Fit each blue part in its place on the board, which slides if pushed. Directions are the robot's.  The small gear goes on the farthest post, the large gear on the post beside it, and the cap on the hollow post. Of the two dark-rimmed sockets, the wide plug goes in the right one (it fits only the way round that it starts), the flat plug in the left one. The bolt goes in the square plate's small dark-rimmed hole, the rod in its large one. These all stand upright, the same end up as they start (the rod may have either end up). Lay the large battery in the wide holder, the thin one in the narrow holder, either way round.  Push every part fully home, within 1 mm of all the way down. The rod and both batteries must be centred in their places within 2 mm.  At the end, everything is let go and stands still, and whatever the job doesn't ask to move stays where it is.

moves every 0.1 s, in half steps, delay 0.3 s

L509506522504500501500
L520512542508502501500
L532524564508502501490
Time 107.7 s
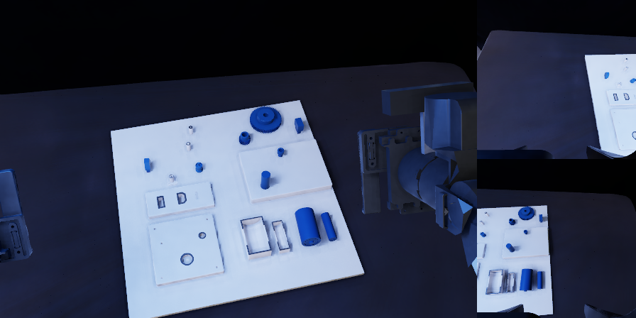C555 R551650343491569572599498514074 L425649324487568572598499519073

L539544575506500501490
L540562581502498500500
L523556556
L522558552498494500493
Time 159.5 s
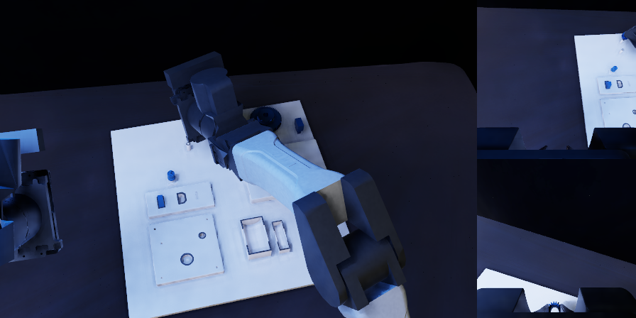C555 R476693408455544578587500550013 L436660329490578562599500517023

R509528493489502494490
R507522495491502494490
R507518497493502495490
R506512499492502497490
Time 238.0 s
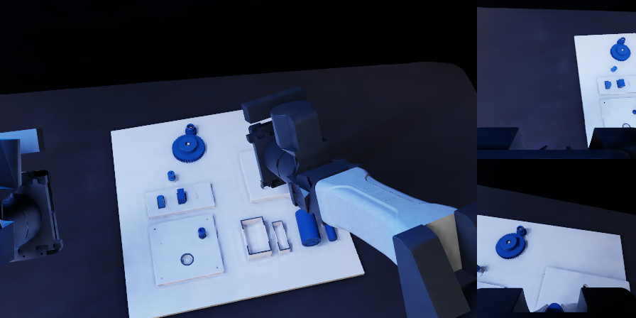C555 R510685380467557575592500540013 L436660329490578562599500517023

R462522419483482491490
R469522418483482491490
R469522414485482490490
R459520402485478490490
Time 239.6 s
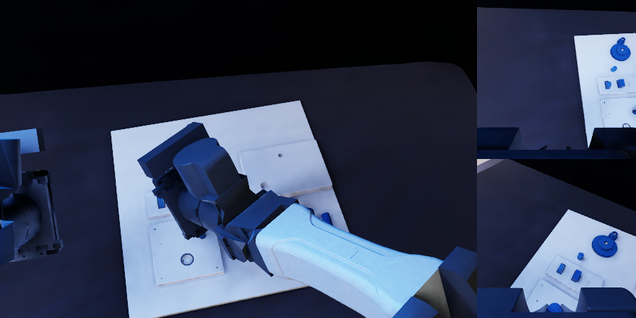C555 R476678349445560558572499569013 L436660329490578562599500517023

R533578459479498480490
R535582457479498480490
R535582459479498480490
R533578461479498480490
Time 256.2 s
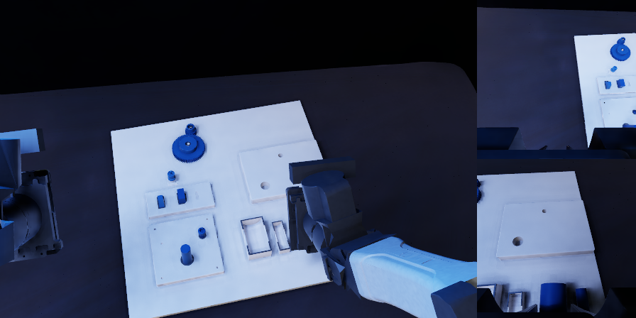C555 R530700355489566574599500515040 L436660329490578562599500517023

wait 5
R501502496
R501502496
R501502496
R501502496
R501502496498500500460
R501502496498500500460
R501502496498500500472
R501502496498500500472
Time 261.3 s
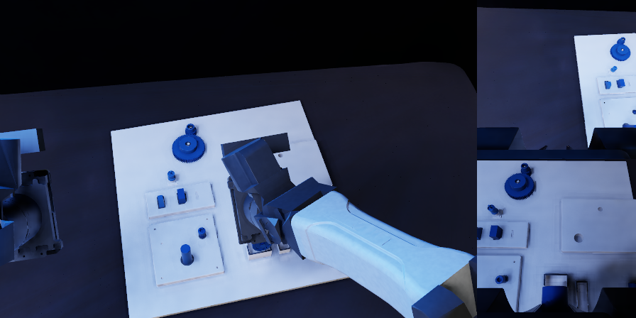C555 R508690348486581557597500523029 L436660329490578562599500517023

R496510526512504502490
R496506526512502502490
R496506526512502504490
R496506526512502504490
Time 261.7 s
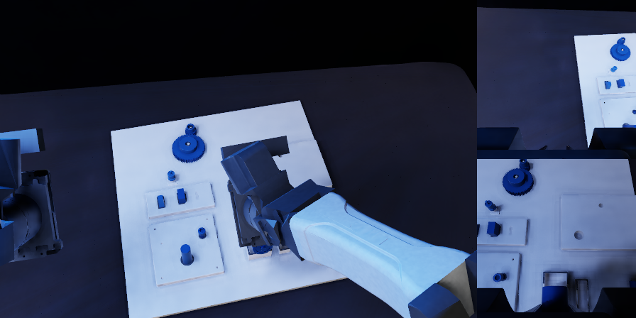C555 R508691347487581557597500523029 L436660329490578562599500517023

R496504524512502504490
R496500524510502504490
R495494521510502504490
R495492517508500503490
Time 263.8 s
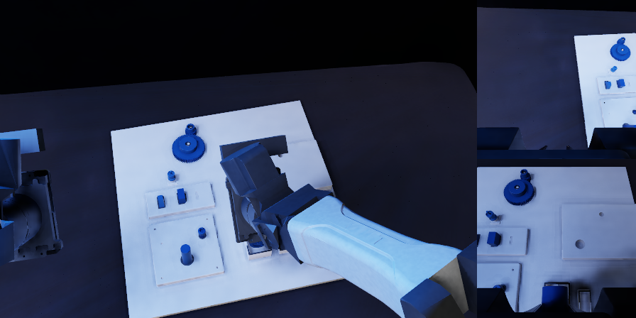C555 R507692351486578561597501522029 L436660329490578562599500517023

R503514509
R500510514
R499508516
R499506520
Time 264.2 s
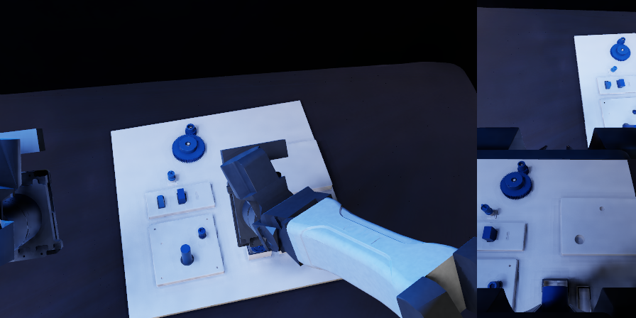C555 R507694350487579560597500522029 L436660329490578562599500517023

R498502522
R496498524506502503490
R494498523506502503490
R494500523506502503490
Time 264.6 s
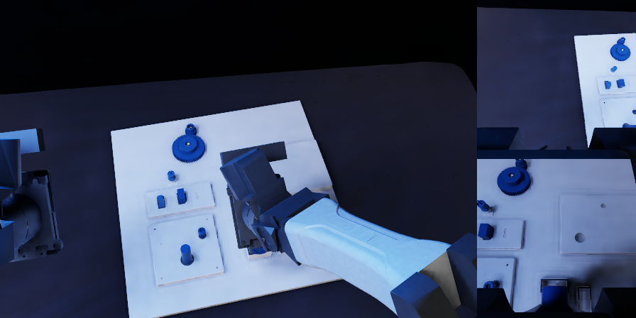C555 R508696350487580559597499522029 L436660329490578562599500517023

R493504521510502504490
R489506518513500506490
R492508515515500506490
R494508509515500505490
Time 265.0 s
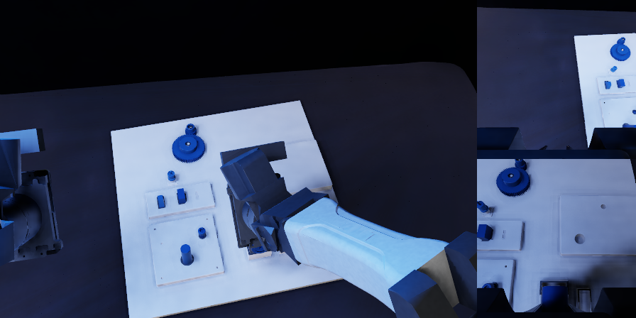C555 R507696351487579560597499522029 L436660329490578562599500517023

R494498511514502504490
R496492514512502504490
R498492514512502504490
R498492514512502504490
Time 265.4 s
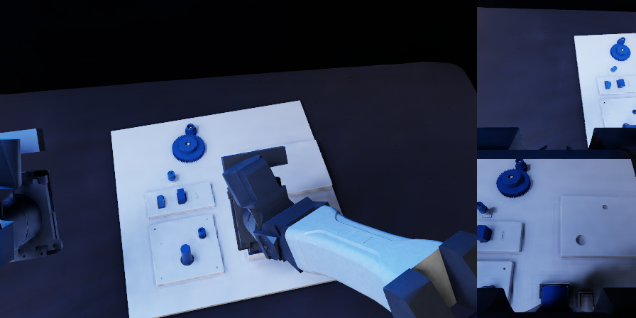C555 R507699351486577562597500523029 L436660329490578562599500517023

R498492514510502504490
R498492514510502504490
R496492512510502504490
R496492512508502503490
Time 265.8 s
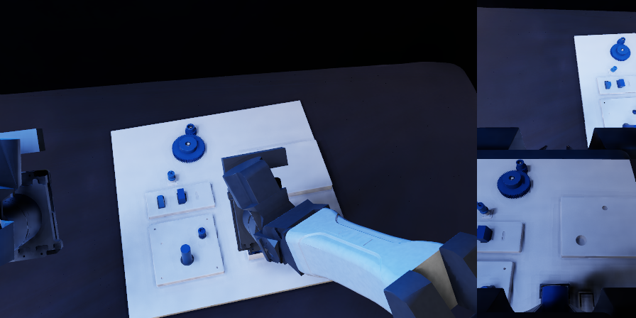C555 R507699351486576563597500523029 L436660329490578562599500517023

R496492512508502503490
R496492514508502503490
R496492512508502503490
R496492512508502503490
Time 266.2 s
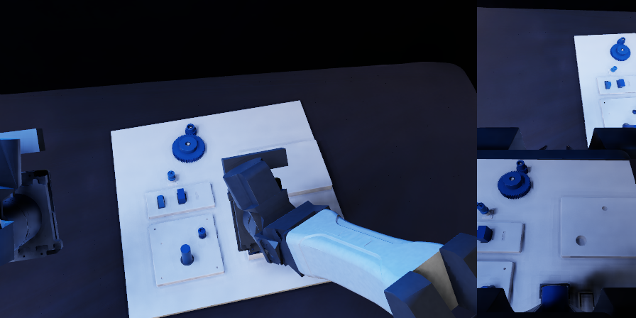C555 R507699351486576564597500523029 L436660329490578562599500517023

R496494510
R496492510
R497492508
R497492508
R497494508
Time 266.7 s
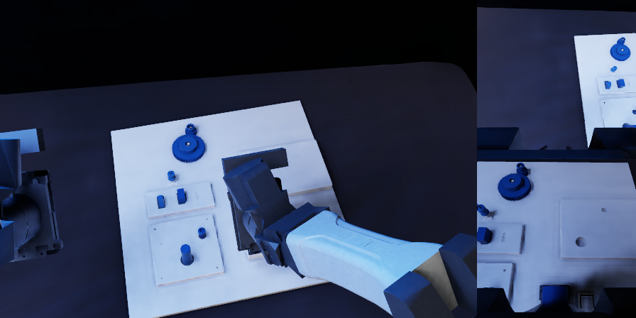C555 R507699352485575565597500522029 L436660329490578562599500517023

R497494508
R497494508
R497494508
R497494508
R497494508
R497492508
R497492508
R497492508
R497494508
R495494507
R495492507504500503516
R497494508504502503516
R497494508504502503515
hold
R502506490
R504508486492498497500
R504508486492498497500
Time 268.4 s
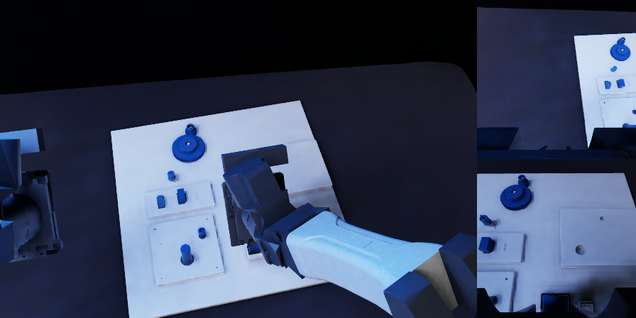C555 R506697354485571568598500522043 L436660329490578562599500517023

R504508488492498497500
R499468494498498500500
R496430499501498504500
R512408498505498505500
R531388499511498508500
R555412497513498508495
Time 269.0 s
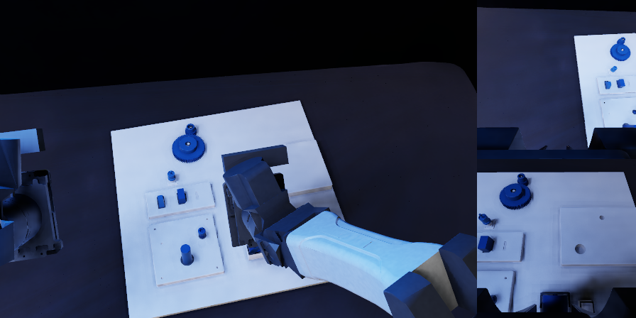C555 R507697353486573567598500521042 L436660329490578562599500517023

R578452496512498504495
R587494488506498499500
R583510487506494499500
R573496498514492504495
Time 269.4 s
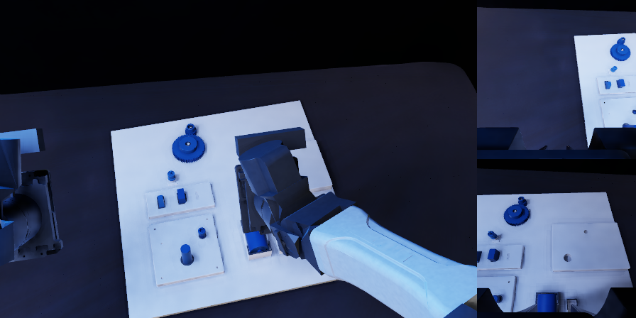C555 R512684354485568572598501519037 L436660329490578562599500517023

R563474510521492507500
R560464528531490511500
R553464539535490510500
R535470536529488509500
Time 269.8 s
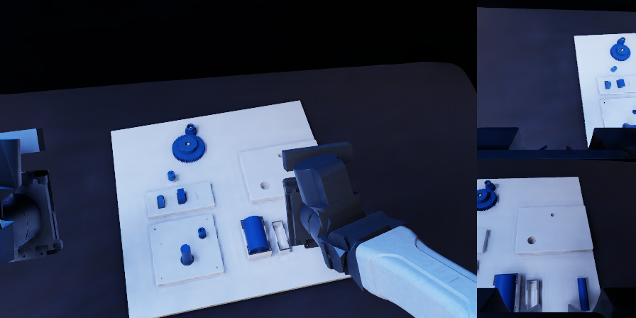C555 R529689350490570570599498516032 L436660329490578562599500517023

R510490524517488505500
R492500515508486503500
R489514506502488502500
R492526501496492499500
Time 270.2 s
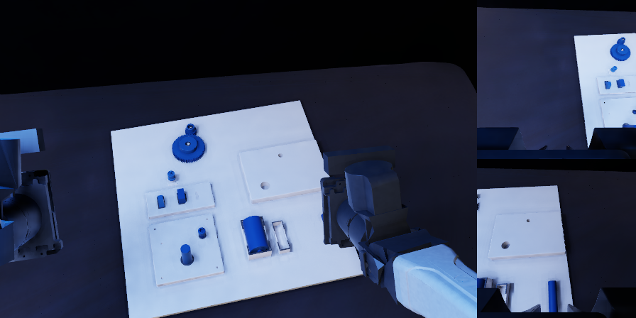C555 R541688352490564576599499514033 L436660329490578562599500517023

R496532497494494499500
R497530495494494499500
R498526498494494499500
R498520500496494501500
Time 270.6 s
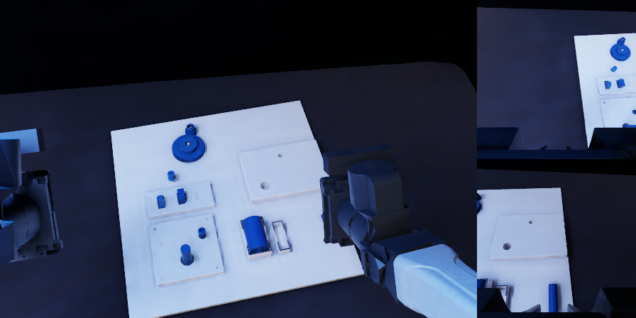C555 R540689353487564576599499517033 L436660329490578562599500517023

R496522499498494502500
R496520501
R496518501
R495516503502494502500
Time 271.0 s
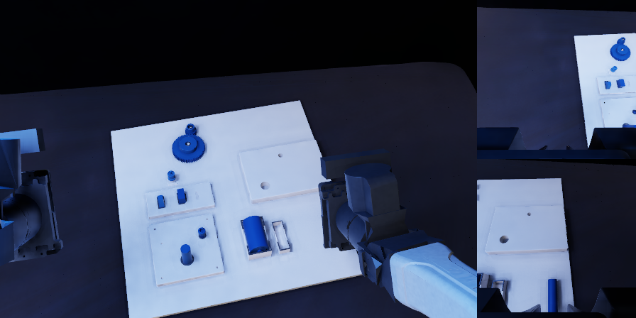C555 R540693352488567574599499517033 L436660329490578562599500517023

R493512505504494503500
R495508507504494503500
R495506507504494503500
R495506507504494503500
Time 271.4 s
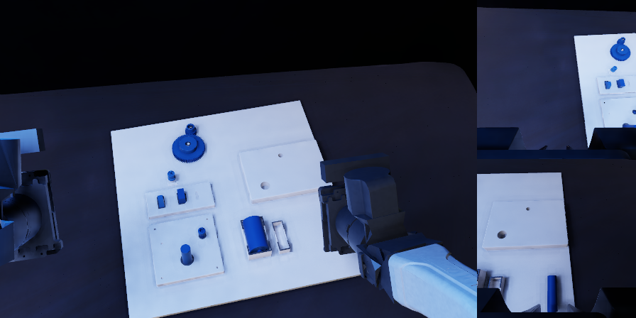C555 R541695351488568573598499517033 L436660329490578562599500517023

R495504507
R495506505
R495504503
R495502503
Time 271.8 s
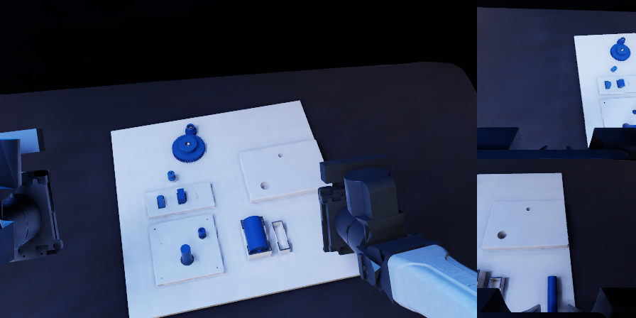C555 R540695352488567573598499518033 L436660329490578562599500517023

R497500504
hold
hold
hold
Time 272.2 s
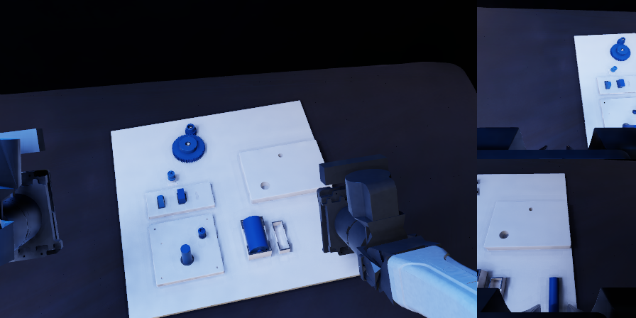C555 R540696352485566573598500520033 L436660329490578562599500517023

R499510504
R498518510
R498518512
R498514514
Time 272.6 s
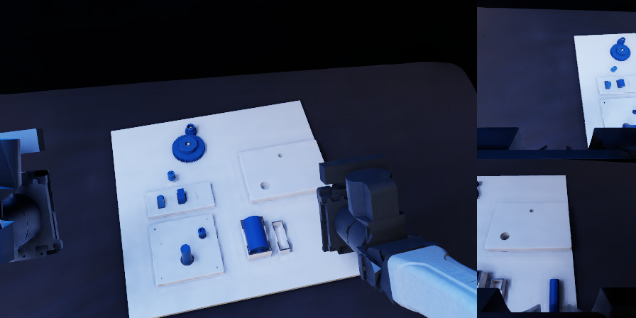C555 R540696353485566574598500520033 L436660329490578562599500517023

R497508516
R497506518
R497504518
R497504516
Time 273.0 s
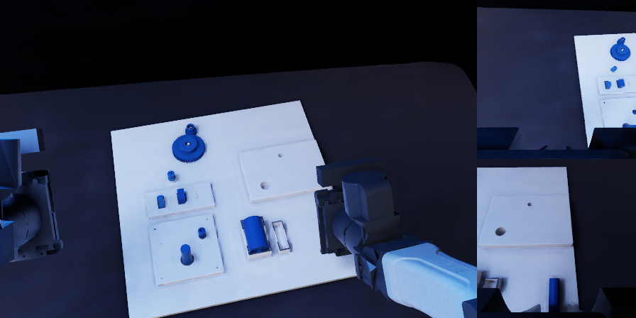C555 R540700353485568572598500520033 L436660329490578562599500517023

R497504516
R498500514
R498496512
R498494510
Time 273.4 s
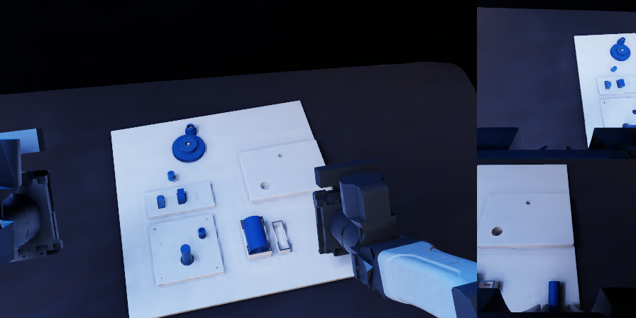C555 R539702354485568572598500520033 L436660329490578562599500517023

R499494508
R499494508
R499494506
R499494506
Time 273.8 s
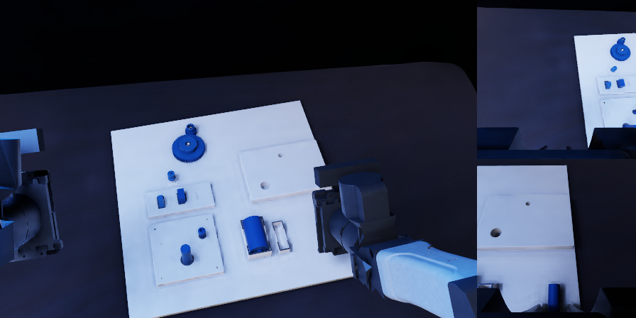C555 R539703355485567573598500520033 L436660329490578562599500517023

R499494506
R499494506
R499494506
R499496506
R499494506
R499496506
R498494510
R498492510
R499494508
R500496502
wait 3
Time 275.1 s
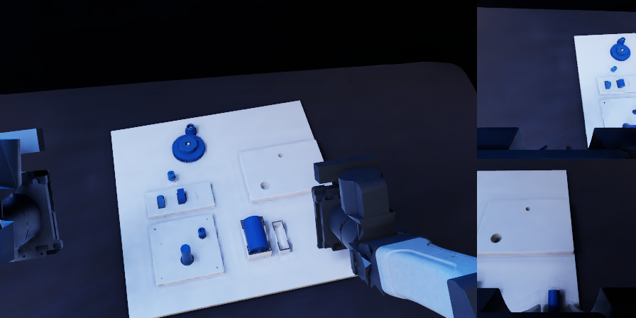C555 R539702357485566574598500520033 L436660329490578562599500517023

R500502498498500500468
R500502498498500500468
R500502498498500500482
R500502498498500500490
R501502496496500499489
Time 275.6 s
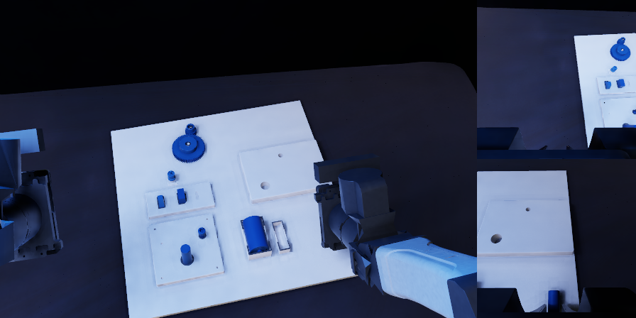C555 R539702357485566574598500520015 L436660329490578562599500517023

R501502496496500499489
R501504494
R501508492
R504508490
R503506492
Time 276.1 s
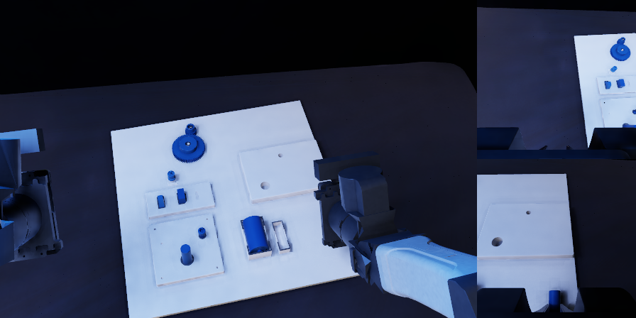C555 R539701358485565574598500520012 L436660329490578562599500517023

R501504496
hold
hold
hold
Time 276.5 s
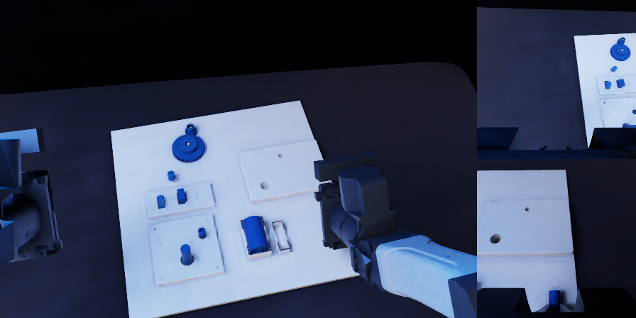C555 R539702357485567573598500520012 L436660329490578562599500517023

R496464510506500501490
R493428519512500502490
R475406514510500504490
R458388507508500503490
R436412492498500502490
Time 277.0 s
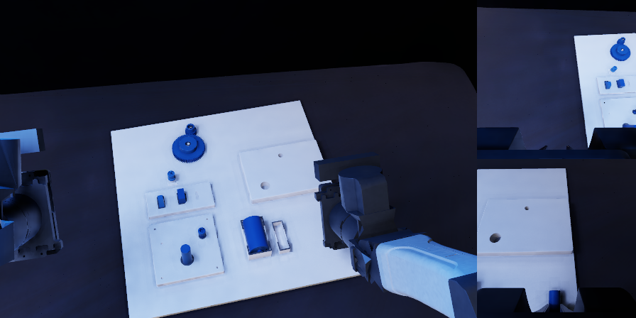C555 R539701357486567572598500520012 L436660329490578562599500517023

R419450473486500500490
R427486460478504497490
R442512458475508494490
R455526464473512492490
